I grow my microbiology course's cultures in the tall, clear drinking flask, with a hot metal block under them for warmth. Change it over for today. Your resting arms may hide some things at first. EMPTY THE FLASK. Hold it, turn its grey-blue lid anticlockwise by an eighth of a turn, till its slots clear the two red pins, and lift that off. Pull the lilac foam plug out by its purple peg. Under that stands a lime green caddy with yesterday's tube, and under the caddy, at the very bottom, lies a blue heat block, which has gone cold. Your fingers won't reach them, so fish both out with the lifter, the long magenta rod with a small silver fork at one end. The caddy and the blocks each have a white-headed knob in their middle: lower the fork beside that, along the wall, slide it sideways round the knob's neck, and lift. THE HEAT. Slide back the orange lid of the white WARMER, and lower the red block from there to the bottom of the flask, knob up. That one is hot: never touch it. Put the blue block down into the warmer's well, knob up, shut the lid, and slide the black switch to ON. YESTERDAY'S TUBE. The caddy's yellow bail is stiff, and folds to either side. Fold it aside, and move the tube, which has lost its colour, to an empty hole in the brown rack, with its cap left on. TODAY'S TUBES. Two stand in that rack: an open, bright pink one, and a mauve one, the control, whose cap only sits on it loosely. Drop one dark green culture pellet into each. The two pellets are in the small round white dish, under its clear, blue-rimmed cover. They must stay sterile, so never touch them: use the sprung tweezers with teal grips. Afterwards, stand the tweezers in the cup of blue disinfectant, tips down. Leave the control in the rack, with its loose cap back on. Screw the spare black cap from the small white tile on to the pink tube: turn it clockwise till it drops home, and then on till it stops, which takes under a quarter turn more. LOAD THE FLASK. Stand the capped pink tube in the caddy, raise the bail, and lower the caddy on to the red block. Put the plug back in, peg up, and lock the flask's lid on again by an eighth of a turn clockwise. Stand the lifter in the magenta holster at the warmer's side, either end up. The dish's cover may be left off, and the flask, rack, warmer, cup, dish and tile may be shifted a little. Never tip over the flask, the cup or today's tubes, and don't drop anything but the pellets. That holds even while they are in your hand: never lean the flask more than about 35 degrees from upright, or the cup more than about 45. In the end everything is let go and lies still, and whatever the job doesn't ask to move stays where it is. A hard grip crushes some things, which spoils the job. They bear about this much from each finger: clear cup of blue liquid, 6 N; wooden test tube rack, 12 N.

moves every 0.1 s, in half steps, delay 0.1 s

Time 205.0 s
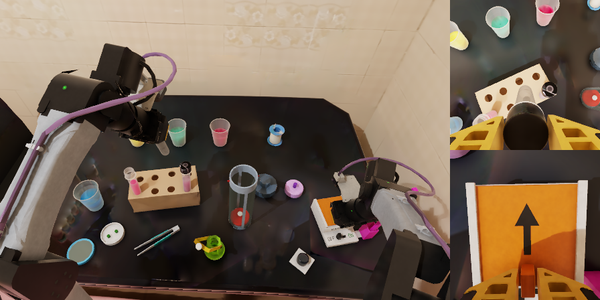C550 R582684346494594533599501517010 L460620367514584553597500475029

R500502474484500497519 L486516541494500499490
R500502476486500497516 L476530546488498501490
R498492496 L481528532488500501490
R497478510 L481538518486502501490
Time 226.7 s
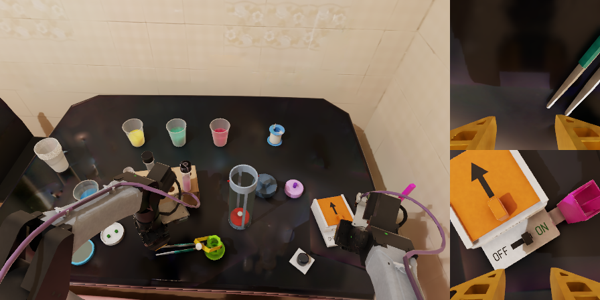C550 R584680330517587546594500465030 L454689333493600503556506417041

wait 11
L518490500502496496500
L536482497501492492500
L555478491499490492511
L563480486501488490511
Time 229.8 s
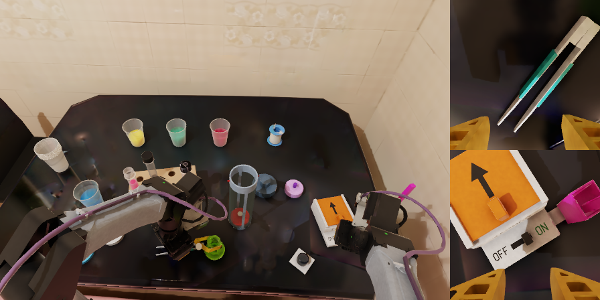C550 R584680330517587546594500465030 L468689328493600502563506422051

L514504499497496494500
L512502501
L510500503
L506498503
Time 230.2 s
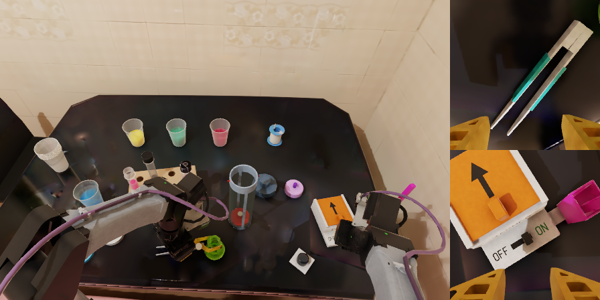C550 R584680330517587546594500465030 L469689327495600500564503423051

L505498506
L502498504
hold
hold
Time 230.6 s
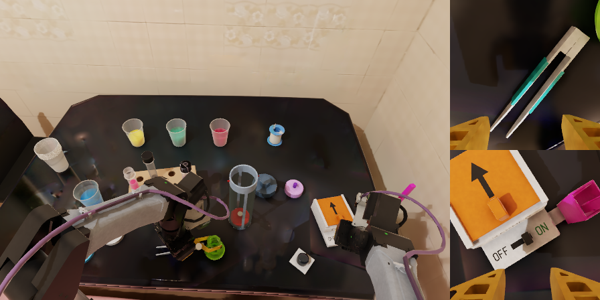C550 R584680330517587546594500465030 L470689328496600500564503423051

hold
L505502508
L511506515
L507516509494500503500
L500524502490500505500
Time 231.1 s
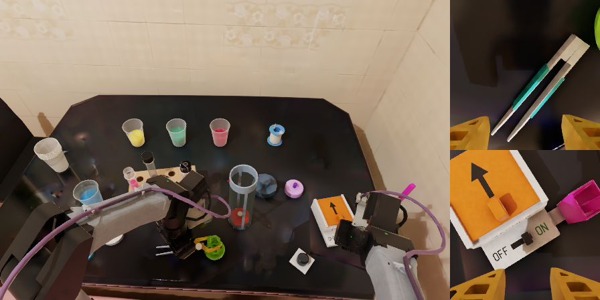C550 R584680330517587546594500465030 L471690329496600500564503423051

L495526492491500507500
L493522491491500507500
L495512494494498505500
L495512494494498505500
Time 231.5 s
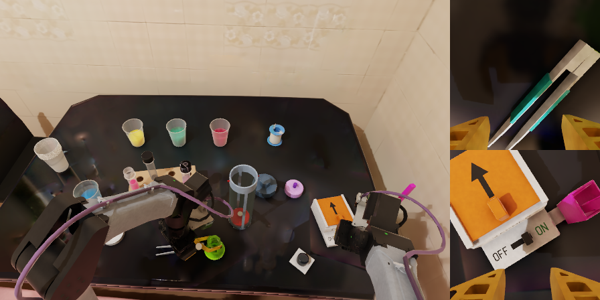C550 R584680330517587546594500465030 L471694329492600495564501423051

L493512493494500505500
L493516491492500505500
L493516491492500505500
L493512491494500505500
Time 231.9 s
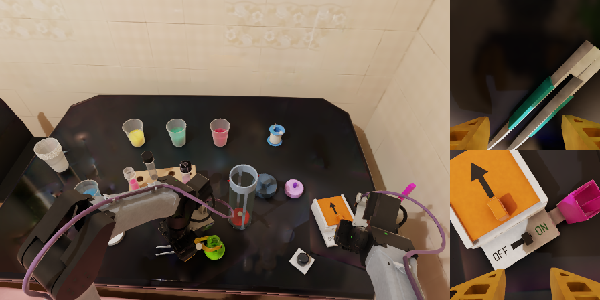C550 R584680330517587546594500465030 L471696328491599493564500424051

L495506492
L495502494
L495502494
L495502494
L495502494
L495502494498500502462
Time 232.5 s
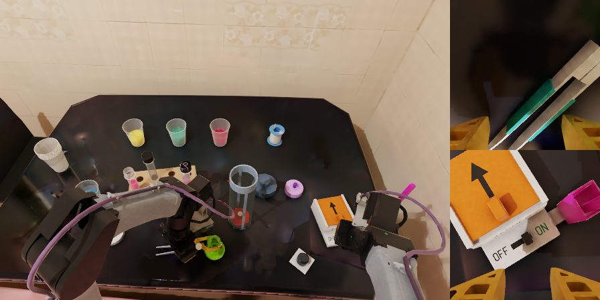C550 R584680330517587546594500465030 L471696328490599492564500424051

L495502494498500502462
L495502494498500500480
L495502494
L495502494
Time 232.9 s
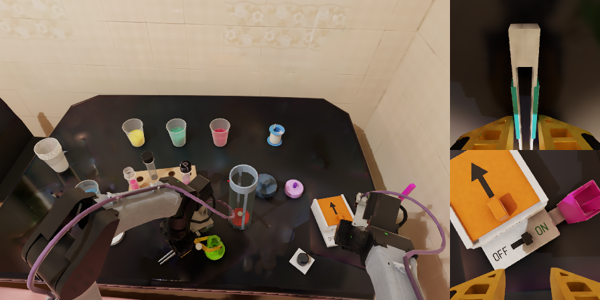C550 R584680330517587546594500465030 L471696328490599492564500424014

L495502494
L496502496
L496502496
L495502494
L495502494
L496502496
L496502496
L497502494
L497502494
L498502496
L498502496
L498502496
L498502496
R486494497498496502500 L485484493496500502500
R473486492498492504500 L471466488492498505500
R447466491499482506500 L471444494498498502500
R427452486497474506500 L474424506506496497500
R415444487497470508500 L474418500513494493500
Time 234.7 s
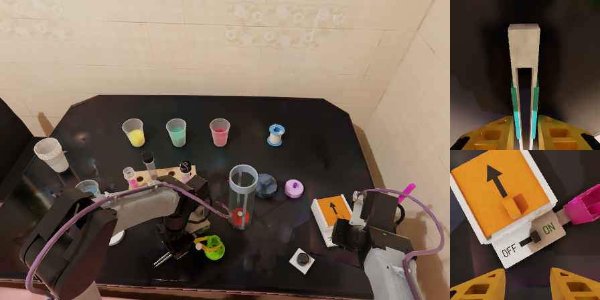C550 R579675331515586550596500472030 L467694326489599488566498424014

R416450485493470509500 L471424490519490490500
R420458481491472509500 L464436477519488490500
R420460483489470509500 L457448472519484488500
R418460485489470509500 L458452480521480488500
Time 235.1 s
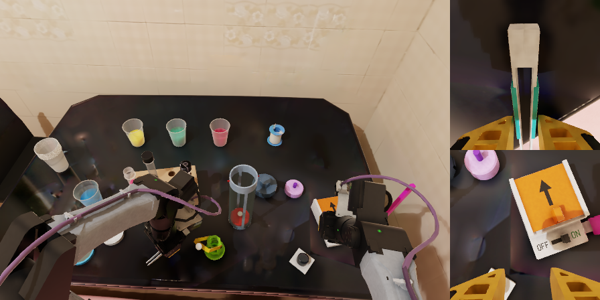C550 R567664332506585553599500489030 L463685322495600497568501427014

R423460489489470509500 L463452491525478486500
R423460491489470507500 L466454499527476486500
R423464493489470507500 L464458503525474486500
R421466495487470507500 L462462505525472486500
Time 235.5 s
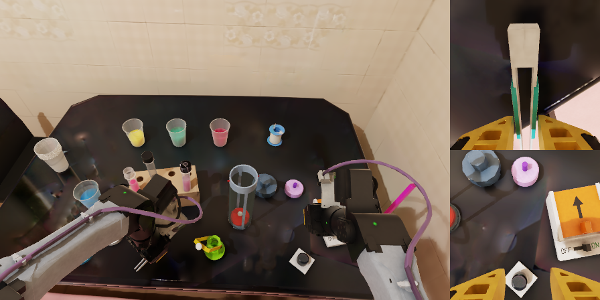C550 R555654333496584555600501506030 L456679320501600508576504435014

R423468495487472507520 L461464511525470486500
R423468497486472505520 L461464513525470488500
R424468499488472505511 L463464517527470488500
R424470501488474505500 L464468519527472488500
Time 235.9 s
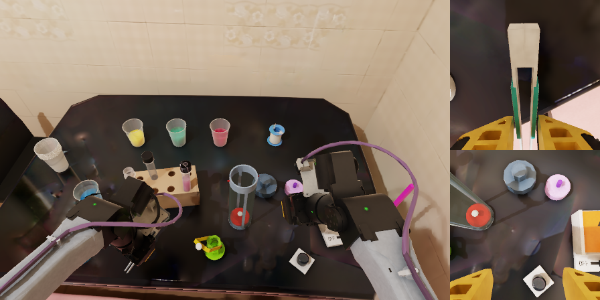C550 R543645336486583554598502522050 L450676320505598518585505447014

R424470503486474505500 L464468523529470489500
R422470505486474505500 L464468525529470489500
R422474507486476503500 L465468531531470489500
R422478505486476503500 L463468535533470489500
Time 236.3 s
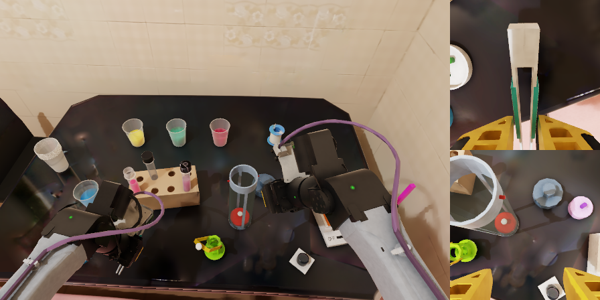C550 R531637339478583552594503535050 L443675319505597526592506460014

R422478505486478503500 L463466539533470491500
R420482509488478503500 L464466543535470491500
R421484511488480503500 L464466545538470493500
R419488513488480503500 L462466545538470493500
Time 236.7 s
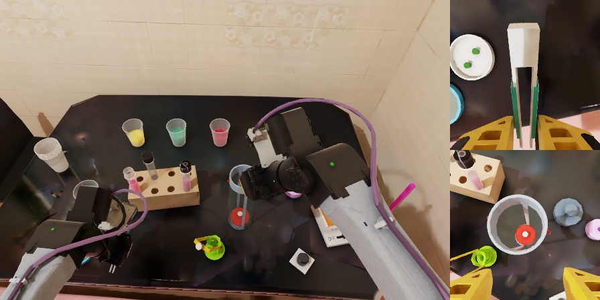C550 R518630343471582549589504546050 L437674321503594534597506476014

R419492517486482503500 L462464547540470495500
R418498521488482503500 L460462550542470494500
R418502523488482501500 L458460552542470496500
R441512511488488501500 L470460547538478499500
